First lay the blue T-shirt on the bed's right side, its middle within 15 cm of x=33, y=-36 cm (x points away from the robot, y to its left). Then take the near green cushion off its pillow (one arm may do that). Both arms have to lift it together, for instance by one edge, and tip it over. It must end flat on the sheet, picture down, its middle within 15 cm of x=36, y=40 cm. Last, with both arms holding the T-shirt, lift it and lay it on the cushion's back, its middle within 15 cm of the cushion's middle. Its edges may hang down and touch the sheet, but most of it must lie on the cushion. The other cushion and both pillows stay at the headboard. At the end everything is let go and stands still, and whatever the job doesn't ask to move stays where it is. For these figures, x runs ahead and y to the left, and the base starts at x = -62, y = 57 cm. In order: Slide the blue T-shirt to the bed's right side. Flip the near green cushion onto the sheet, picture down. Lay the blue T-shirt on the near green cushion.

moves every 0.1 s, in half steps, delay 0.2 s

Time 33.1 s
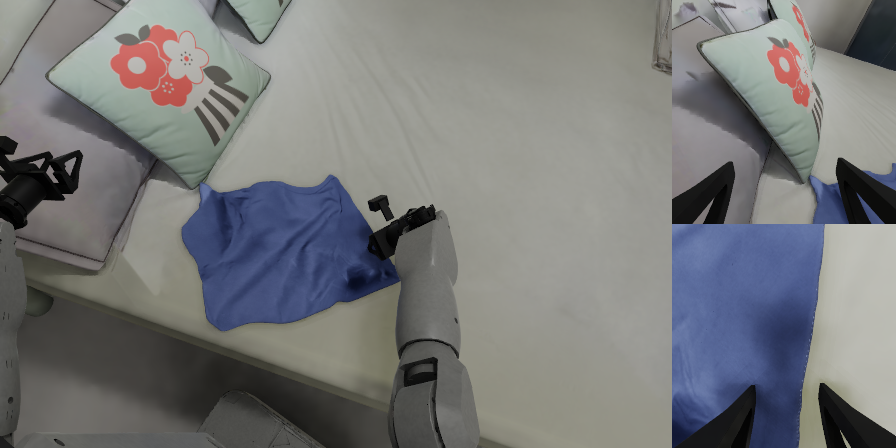C567 R526775354460591516580526553040e529681248 L369697374524533591596476484074e371707220 E500538

R498506504502500499487
R498508501502500499480
R494508499499500498487
R493506497498500501485
R493504497498500501491
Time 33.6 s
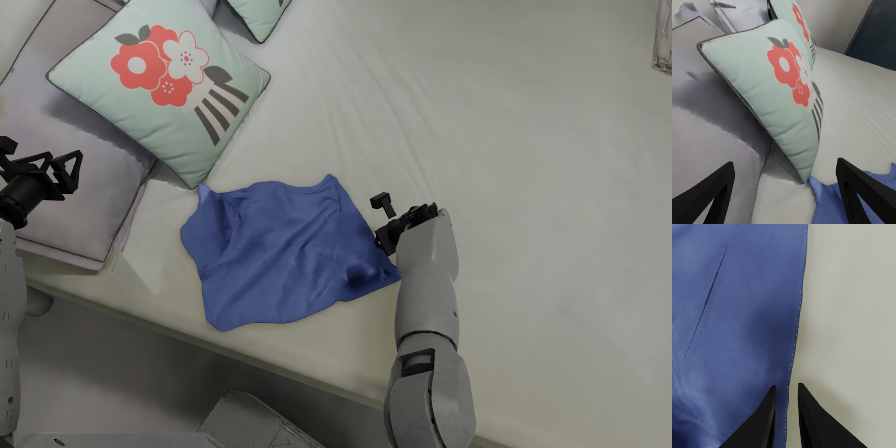C567 R528775356461591517581524554009e527679251 L369697374524533591596476484074e371707220 E500538

R493502497500500500492
R493502497500500500492
R495504496500500500492
R495504496
R496502498
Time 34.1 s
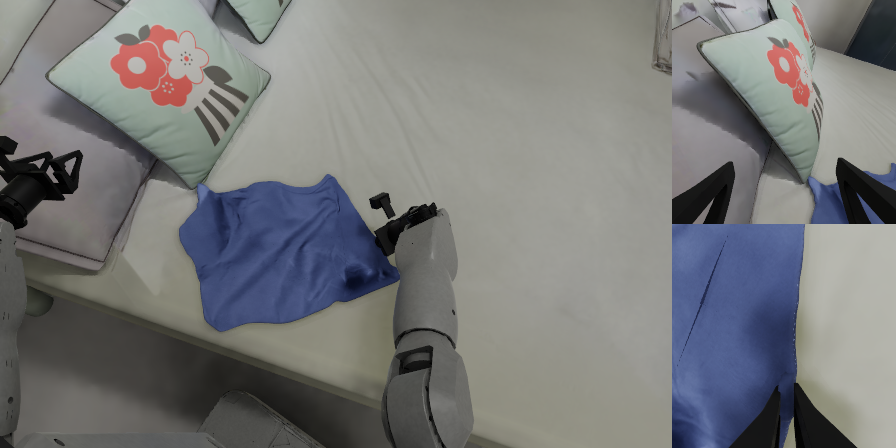C567 R528775356461591517581524554009e527679251 L369697374524533591596476484074e371707220 E500538

R496500498
R496500498
R498500497
hold
hold
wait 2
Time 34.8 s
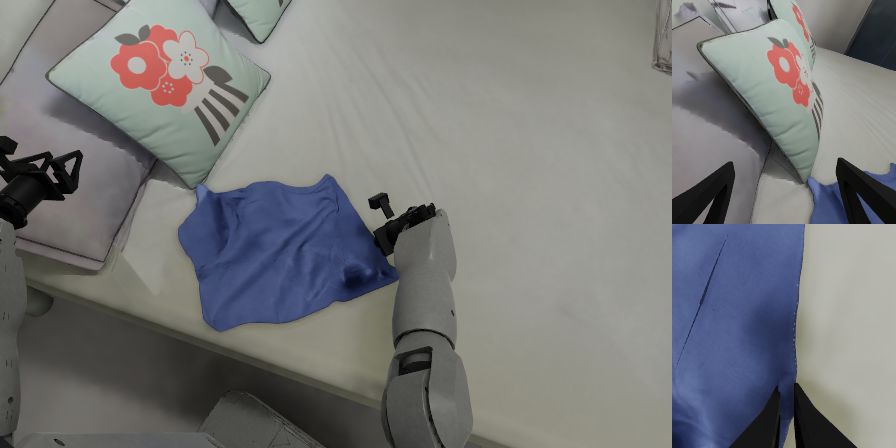C567 R527775356461591517581524554009e528680249 L369697374524533591596476484074e369706221 E500538

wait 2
R508488497501500497492 L492494506497502499495
R514476496502500496492 L483492514497506499495
R538460489507502493492 L462486530496512501494
R570440490511502488492 L441478542496516501500
R604442479513504487492 L430478554494516502494e392446562
R622450474514508488492 L434480560492518503500e390438566
R638458469514510488492 L441486566491520501500e396434574
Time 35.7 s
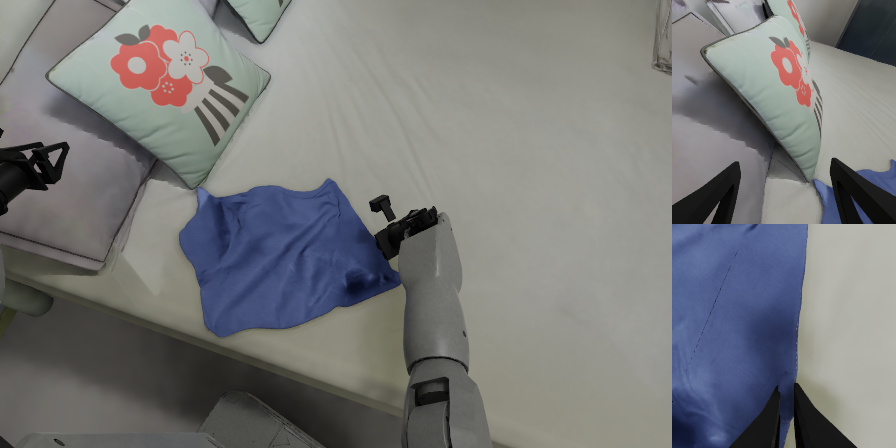C567 R532769352465591521581518555009e537686238 L359695381532536587594475476063e358701229 E500538

R639464463512510489492 L437490575491520501500e405430585
R635470458512510492492 L438492584494520502500e414426595
R637472457512512492492 L443494591494520502500e423424604
R635472454510514493492 L449498594494520502500e435422608
R632472449510516493492 L449498596493518500500e445422613
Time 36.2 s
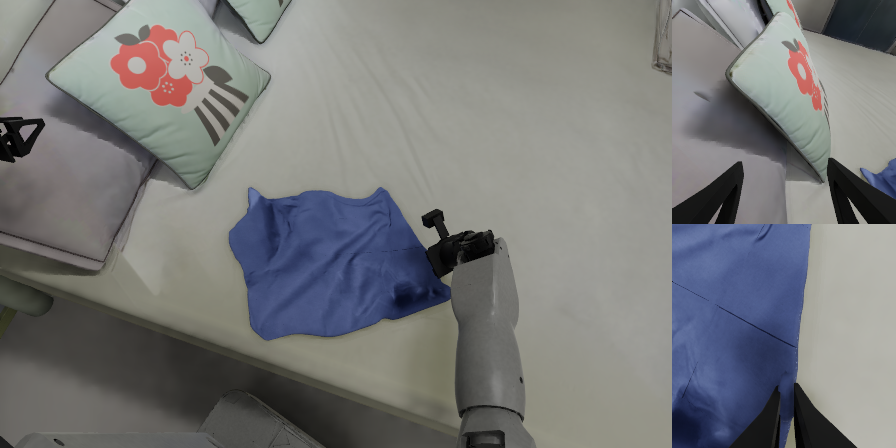C567 R563765340474592531587508548009e552688221 L348696395544542580590473465061e340689246 E500538

R624474441510518493492 L457494579496514501500e460434596
R623478435510520493492 L467488563498510501500e474448577
R617482427508522494492 L483482535
R614482422507524496492 L498486511
R612482419507526496492 L506496498
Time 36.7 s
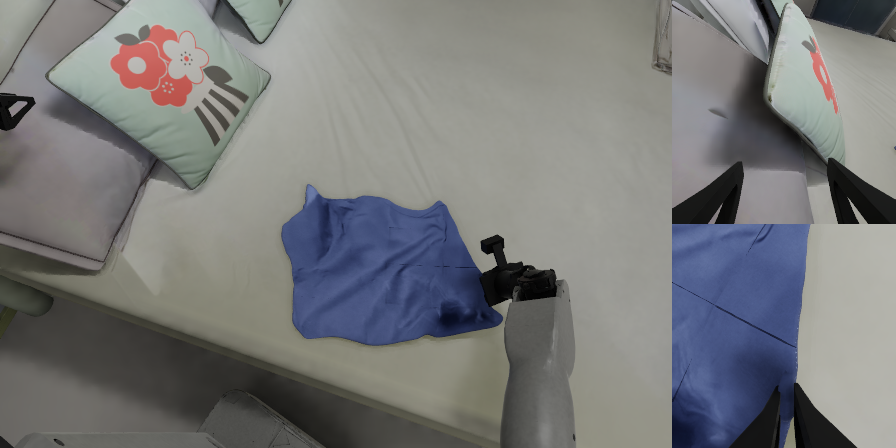C567 R592764324484590540595503533009e562689204 L339697410550546574587473458061e331678262 E500538

R610482417507526496492 L503500498
R607484415507528496492 L503498498
R604486411505530497492 L504496499
R598486409505532497492 L503496501
R594488406503534498492e492506438 L500496500
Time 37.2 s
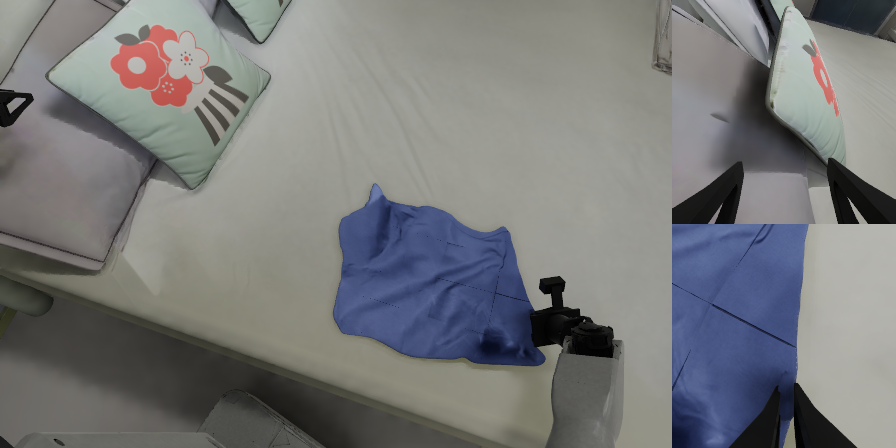C567 R617764301496589546600500508009e565690185 L339697410551545573586472458061e331677263 E500538

R586490402502538496492e485508441 L500496500
R581494401501540497492 L500496500
R571498405503538501492 L500496500
R572500406503536501492 L500496500
R574500412503536501492 Le493488500
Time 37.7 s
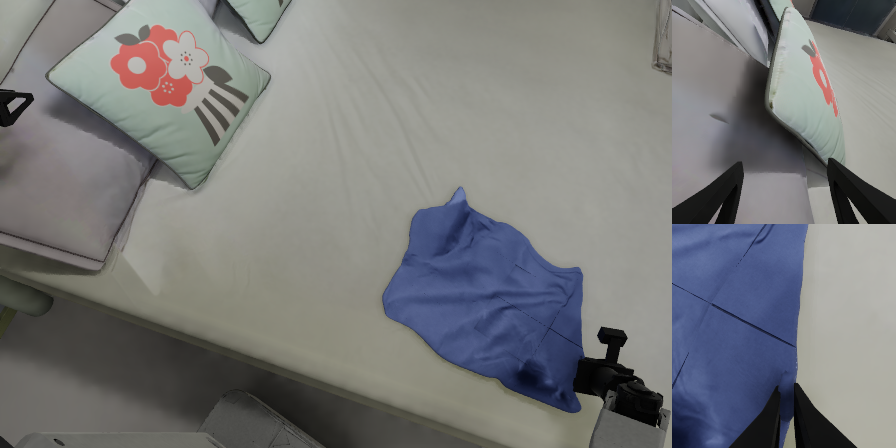C567 R637765275512588545597500474009e562693171 L339697410551545573586472458061e331677263 E500538

R571504419504536502492 Le493488500
R566508432505534504492
R559514441506530506492
R539508469506520506492 L498496501
R528498488505512504492 L498496501
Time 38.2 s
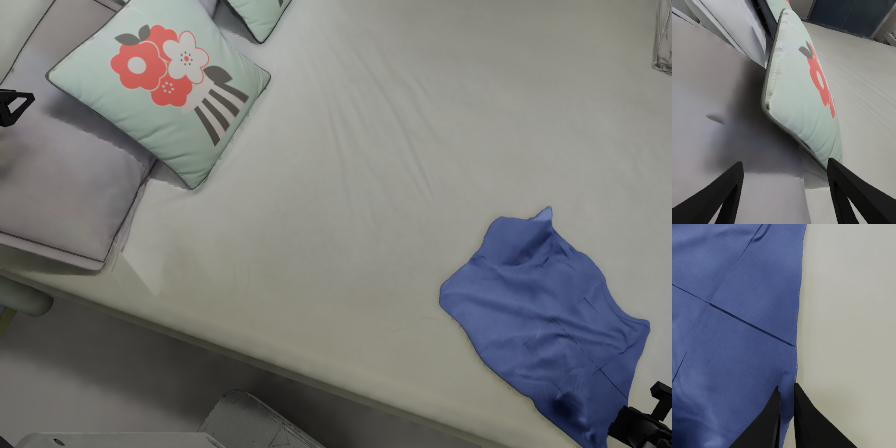C567 R654769252523588541584503446009e559695165 L340697410552544573585471457061e331677263 E500538

R521486506504506499527 L500496500
R514478514503502498527
R512478518503500498521
R512478518
R514476517505500497500
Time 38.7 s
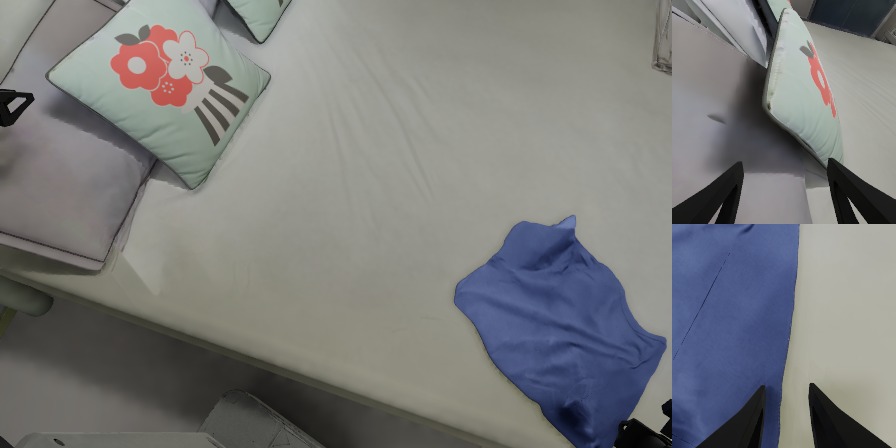C567 R656773248523589540581505442034e559695166 L340697410551545573586472457061e330677263 E500538

R512476518
R507482514
R499434520511504488512
R492386524520506480512
R469372544522504478514e456516452 L500496500
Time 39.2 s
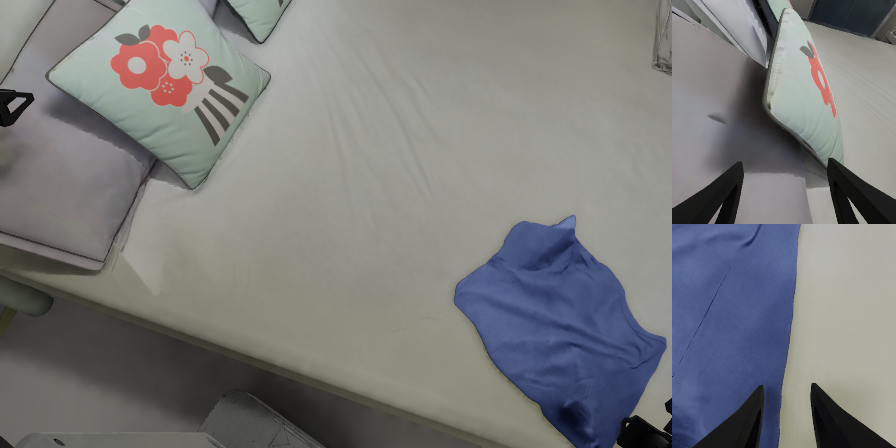C567 R658767250527587541580504440039e557696165 L340697410551545573586472457061e330677263 E500538

R451394552517504482508e457518471
R439404567514502486511 L500496500
R436402576516502484508
R459438551511502491505
R482476519
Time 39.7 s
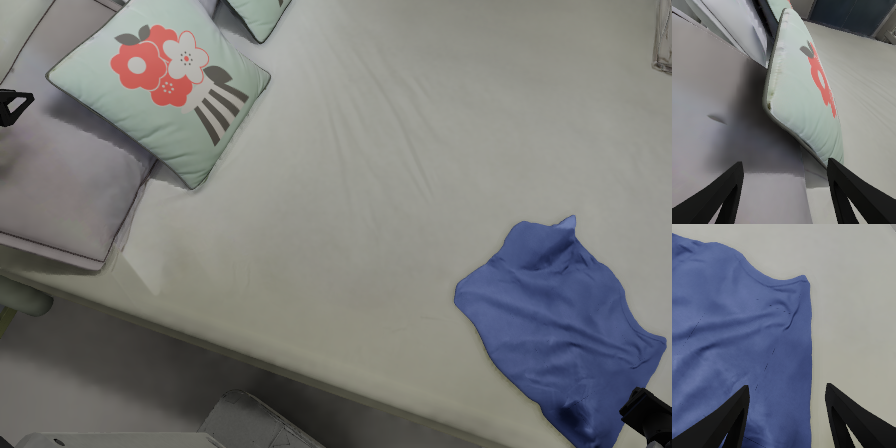C567 R650738264543573553578499437059e549700160 L340697410551545573586472457061e330677263 E500538

R499504496
R507502488 L500496500
R504500492
R503498493
R501498494
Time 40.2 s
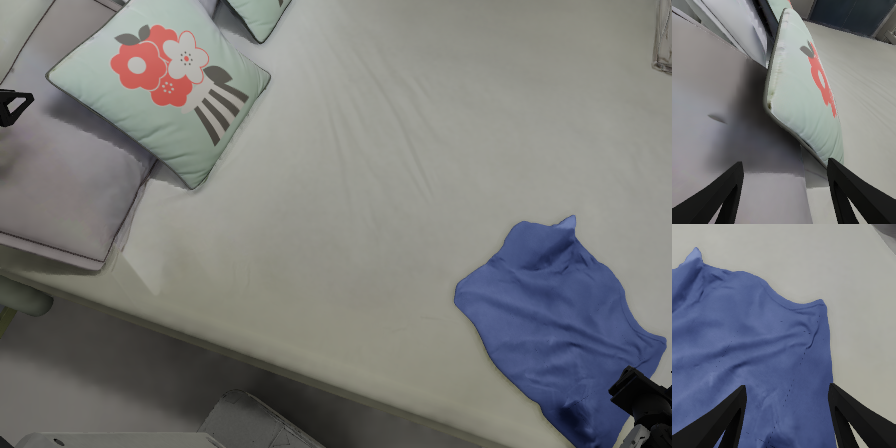C567 R647734269544570556578501438059e545703163 L340697410551545573586472457061e330677262 E500538

R501500497
R500498500
R500496500
R500496500
hold
R500496500
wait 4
L502500506496500493500
L503504512494498487500
L508510526489496476500
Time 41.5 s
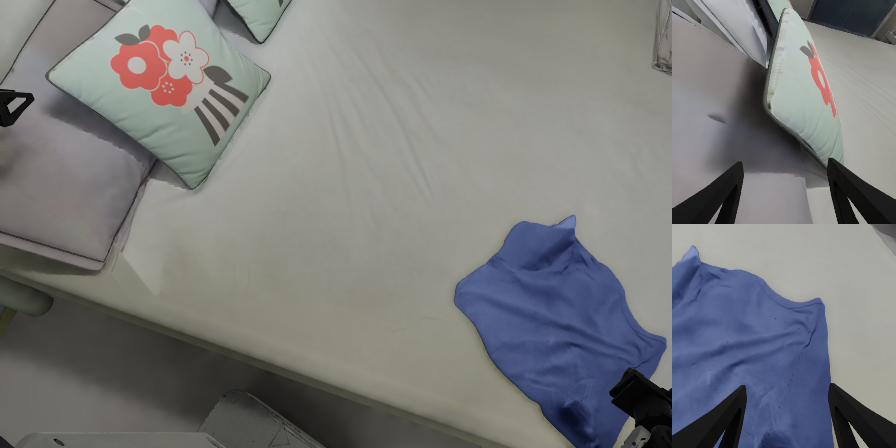C567 R647734268544570556578501438059e545703162 L340697410552544573585470457061e331677264 E500538

L512512536485496467500
L514512543482494462496
L513506549483494461495
L518504548489494469492e523490557
L522506548492496477495e517486551
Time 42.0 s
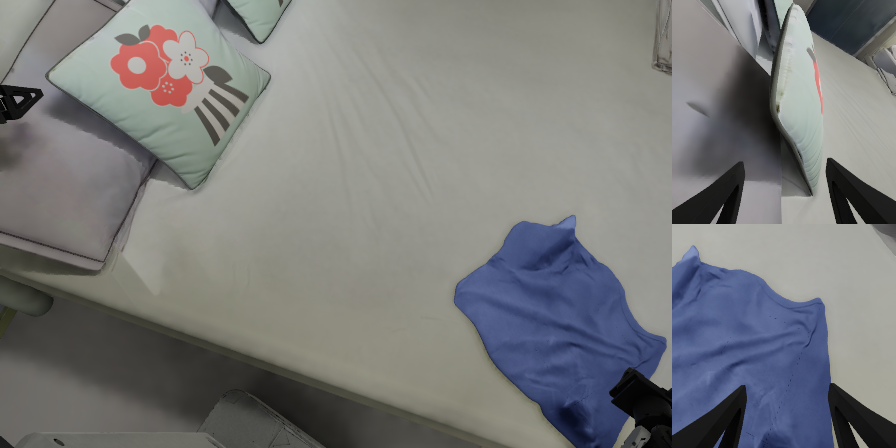C567 R647734268544570556578501438059e545703162 L343703417560539570575443467056e336678273 E500538

L522506541496498491492
L522500541499498496494
L523500531501500497494
L520500527
L511496519e496482515
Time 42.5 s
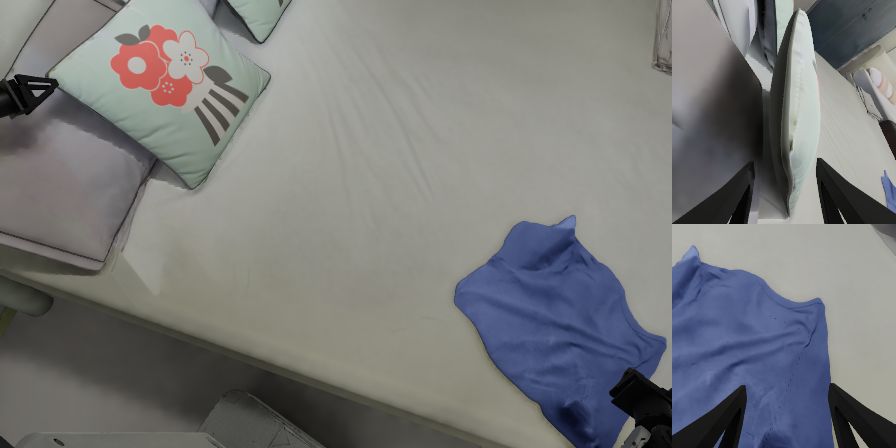C567 R647735268544570556578501438059e545703162 L349707425564535569568433471044e341677283 E500538

L504494514e491482508
L497490507501500502460
L492494503501498502460
L497496502501500502474
L498494501500500500491
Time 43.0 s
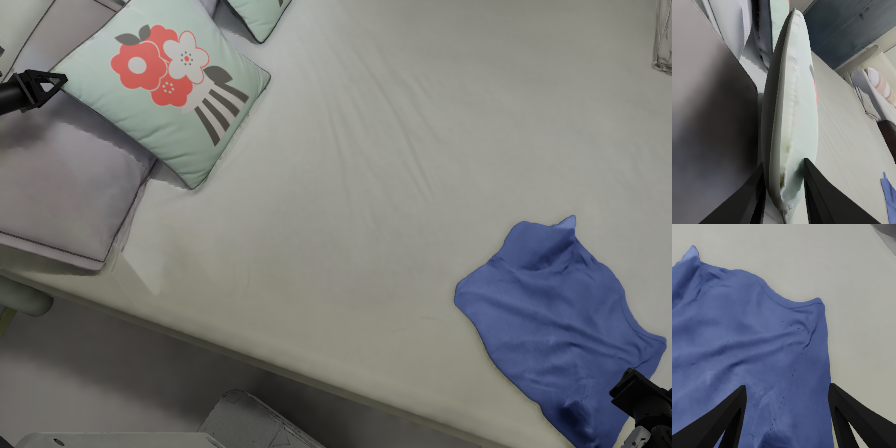C567 R647735268544570556578501438059e545703162 L351707428563536569569434471011e341676285 E500538

L498494501500500500493
L500496500500500500492
L500496500500500500493
L500496500
L500494500
L500496500
hold
L498496501
L500496500
L500496500
L500496500
L498496501
L500496500
L500496500
L500496500
hold
R490488514499496498500 L509488496502500503493
R481480529498490497500 L518480491504500507493
R462460562497480492500 L542464480507500514493
R443440588498472487500 L561452469511500519493
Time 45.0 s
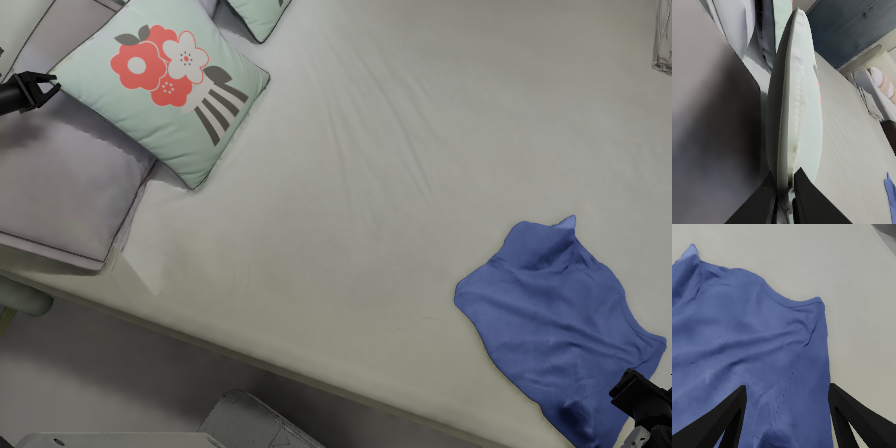C567 R645735269543571555579499439059e547702163 L352706428562536569570435471009e340677283 E500538

R437420607500468486500e550470510 L575450462512502521493e482514440
R438414609499468484500e562462517 L580452458513502520493e481508446
R444414604498468482500 L582454457513504523493
R448412602498468482500 L587454457513504523493
R440414605498464482500 L588462456513504523493
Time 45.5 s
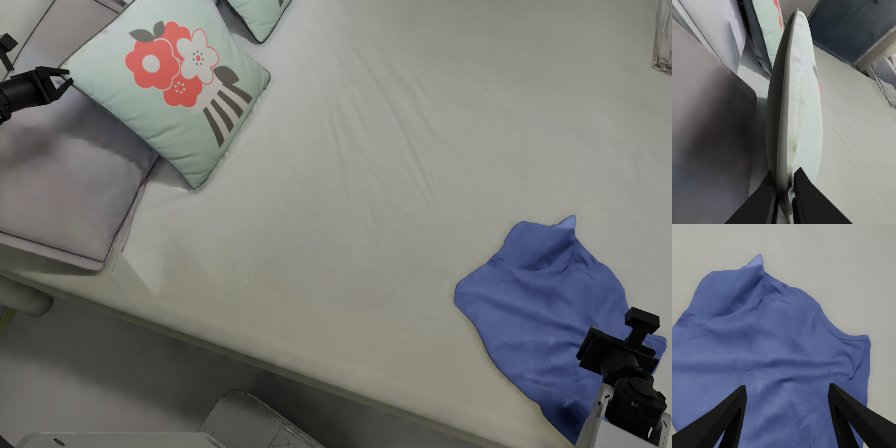C567 R628723293535569563592487463059e556697165 L368693420554541574582453466009e337680272 E500538

R436414605497464481500 L593464455512506521493e489498469
R437414600496462479500 L593470452511510519493e482488476
R436412595496462476500e569436553 L595474451509514518493
R433408595497460473500e571430556 L597478447507518514493
R429406595494454470500e568424566 L600482445506522513493
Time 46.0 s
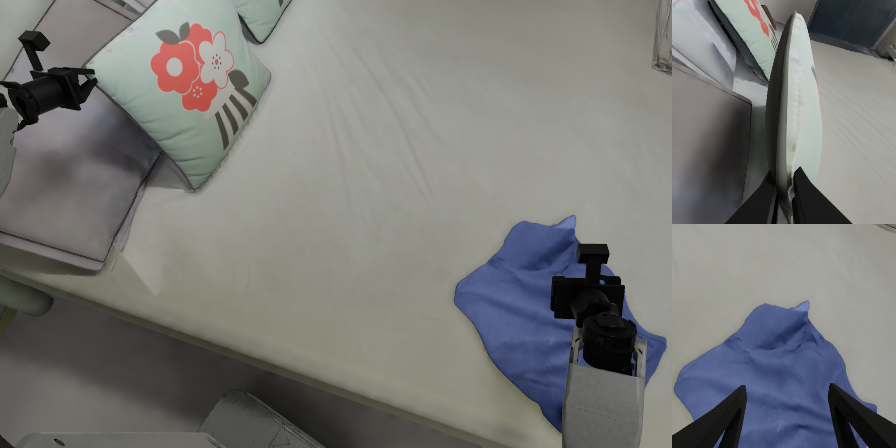C567 R610708317524569568596472495059e569687176 L387684411548542577588475459009e335680266 E500538

R419404602493450468500e564420578 L603488441504528509493
R407398610492446467500e559414593 L602490440502532506493e471464503
R398396606488440467500e558406601 L598494437501538502493e465454509
R388392606486436468500e553398612 L595498437500544500493
R376388599482430473500e550390618 L592500439498548501493
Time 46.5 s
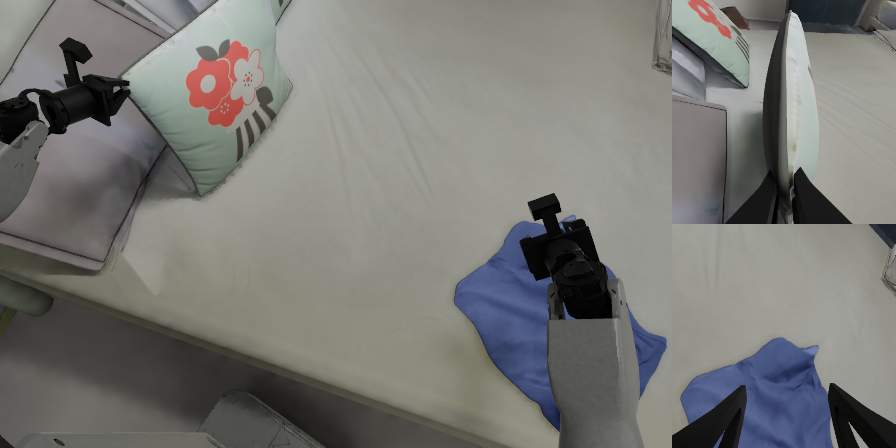C567 R594696333514569571587457525059e580675188 L408680400558543569580487441008e331675266 E500538

R366388591477426477500e543384625 L583500445498546501493
R355386577472422483500e537378632 L575500450498548501493
R342386566466418489500e527374638 L572502452497550499493
R337386555462416494500e515372646 L564504455496552501493
R334384546457414497500e503372652 L559506456494552502493
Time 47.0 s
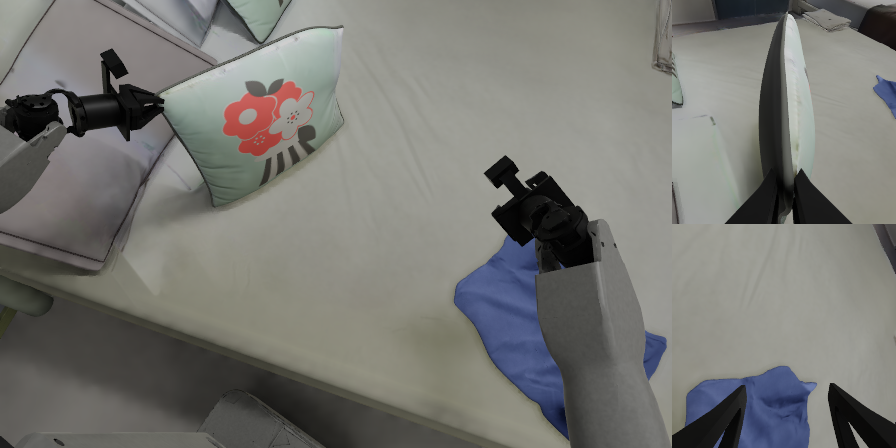C567 R576685345497576565569455556059e585662203 L427679389580542543551489415009e325664275 E500538

R327390540452418500500e486376663 L557506455491552501492e507452565
R322396536450422504500e467382671 L552504456493552500492e514456565
R314410537448432508500e445390678 L544502461493546500492
R357426530460450505500e452412637 L528502470494534502492
R355438531462460508500e440420634 L522502471494528502492
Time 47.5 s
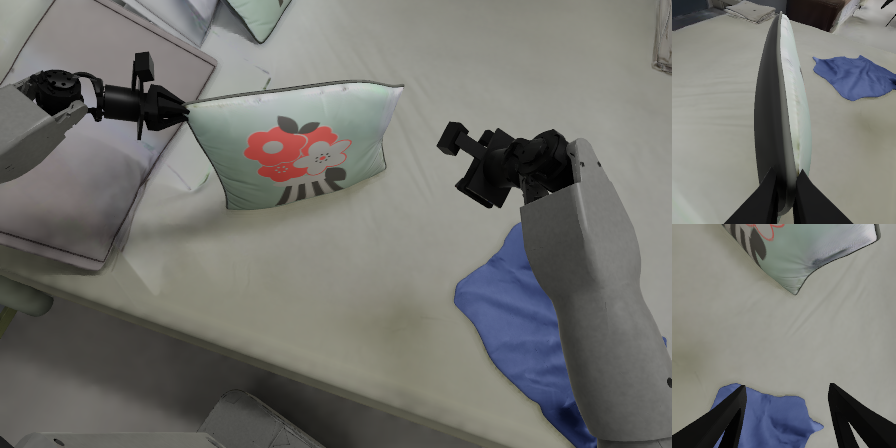C567 R552674350472588538542476588059e584648224 L439679382590543508514490401009e326653289 E500538

R404454525477476506500e458444585 L518504473494526502492
R408476528476488507500e448456580 L521504474494528502492
R443492516482496505500 L520504472494528502492
R426502523476500507500 L520502472496528501492
R443498511483498507500 L520502472494528499492
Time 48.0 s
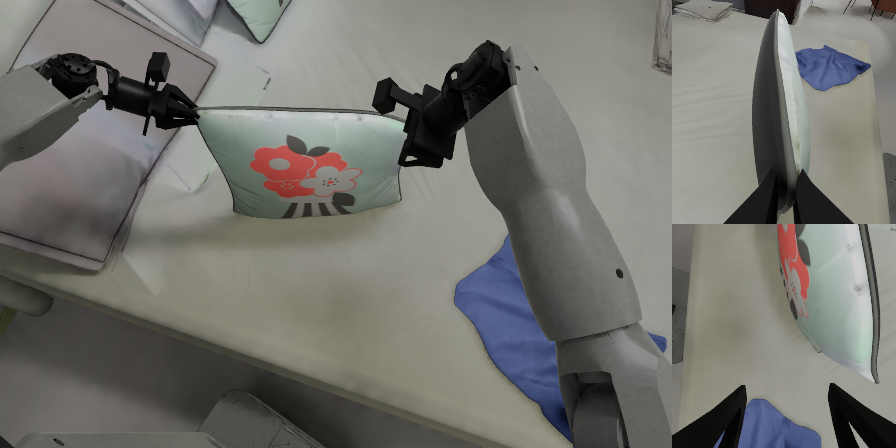C567 R528667356461592509525501597059e574636246 L443679380589544490494489401010e330649297 E500538

R447498514486498504500e470464539 L518502473493524500492
R447492511486498504500e476458535 L517502475493522500492
R473482513493500500500 L512504478496514501492
R491478511 L507504481494508499492
R496488501 L503506483496504501492
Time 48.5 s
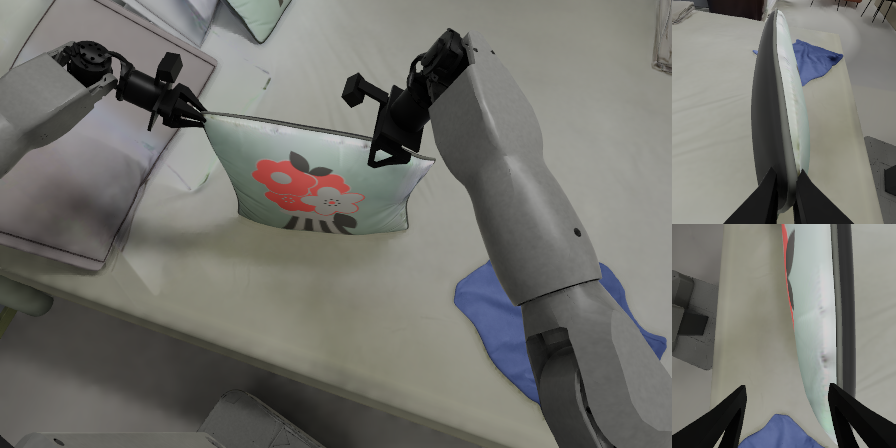C567 R517669358458591497525514596059e567632254 L447679377586544476478489403010e335651302 E500538

R500494500 L503506483496504501492
R500494500 L503506483496504501492
R499496498 L503506483496504501492
R497496499 L503506486496504501492
L501506487496504501492
R500496500 L501504490
L500504493
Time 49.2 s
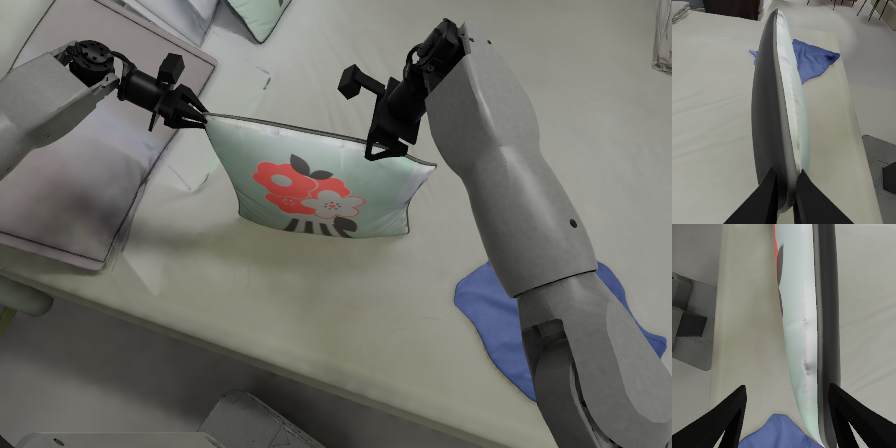C567 R516668358458591497524514596059e566631256 L447679376586544475478489403010e336652302 E500538

L500504493
L499504496
L499502496
L499502496
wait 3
R496506508501498502500
R491514516503496501500
R486536529504494499500
R471554536506490498500e464500529
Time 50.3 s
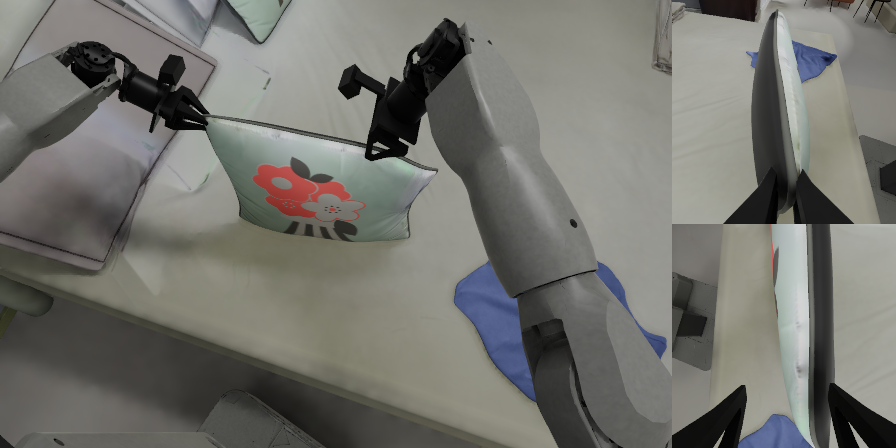C567 R517669359458591497524514596059e565632257 L447679376586544474477488403010e336652302 E500538

R463566527503492498496e466506525
R464558512
R472538509503498501493
R481540503
R489526502
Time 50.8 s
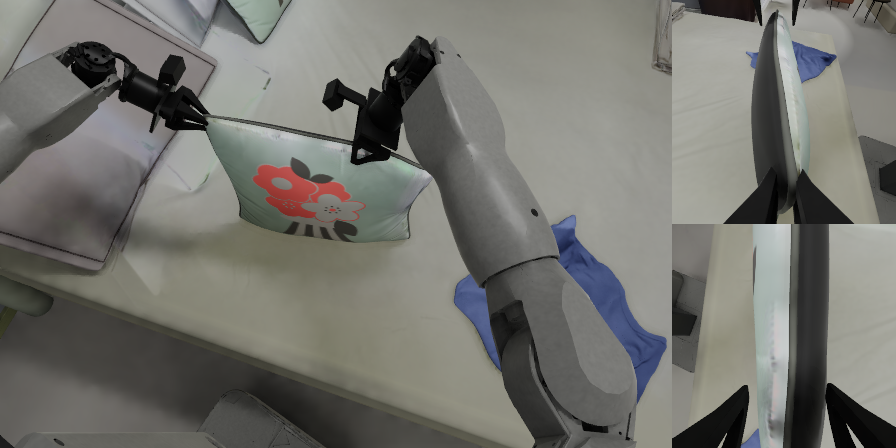C567 R509682364458591497518511598054e559634260 L447679376586543474477488404010e336652302 E500538

R496520501
R497508502500500500460
R497500502502500499460e501488502
R497498502502500499464e503486501
R500502500499500498480
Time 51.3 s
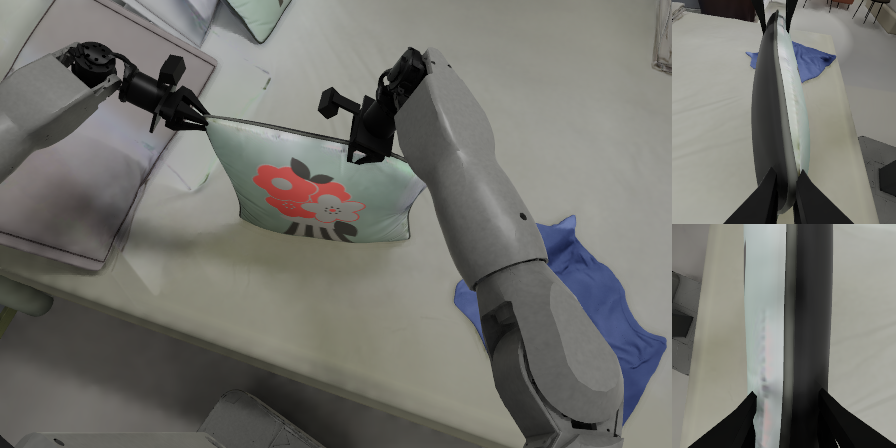C567 R508686364458591498519511598021e558637260 L447679375586543473476488404010e336652302 E500538

R501498502500500500483
R501500502502500499483
R498498501500500500483
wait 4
R499486498502500499490 L500486500503500501492
R499472498504500499490 L499474498504500499492
R503440493512502497490 L497440492513500498492
R502412492519502497490 L498408489523498495492
R496396493534498497490 L497412492529498493492
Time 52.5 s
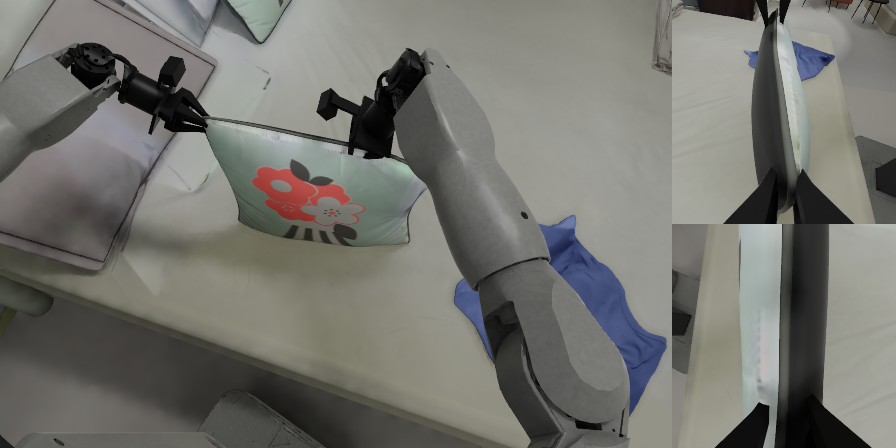C567 R508686362460592498518510598018e560635259 L447679373585545473477486404009e334650301 E500538

R502418503528500498490 L499424496531498492492
R504456502513500501490 L502452499522500493492
R500460493517498501490 L502468496520498494492
R498462494517500501490 L501456494524498493492
R500464500513500501490 L504454495522500493492
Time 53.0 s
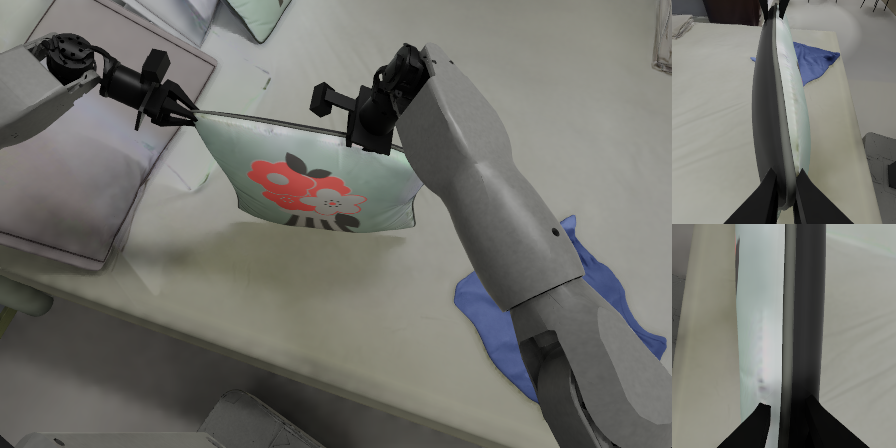C567 R507674360463592512517494598017e568632253 L445669370586546479477499403009e327642298 E500538

R498468494523498499490 L504464492525498491492e491514475
R497476495521500498490 L500468493531498489492
R496476483529498497490 L502474474536498488492
R502480489521498498490 L502476482528498488492
R494500484531498499490 L498500472536500488492
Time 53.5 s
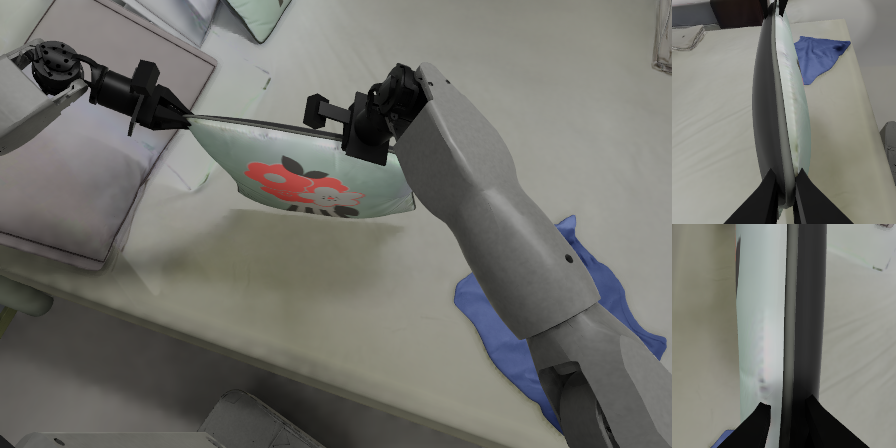C567 R506671357465590526515479596017e574635246 L444667365587548488478516404009e324647290 E500538

R493522476539498498490 L497518466542498487492
R492512484531498499490 L499508474533500488492
R495540474522498500490 L501534466526500488492
R491550479534498497490 L496546472537498487492
R491564479544498497490 L494558466543498486492
